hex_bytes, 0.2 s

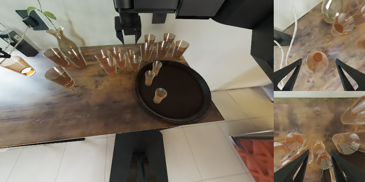R -37 207 408, -2 96 26, 100 -1 8, 57. L -593 200 317, 22 90 37, 85 0 -52, 96. Base. Camera 327, 0 86 50, 100 0 0

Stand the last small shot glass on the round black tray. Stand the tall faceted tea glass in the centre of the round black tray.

7FB7FC8048077F68036D07D87EE8267FB7EE7EC060800800800
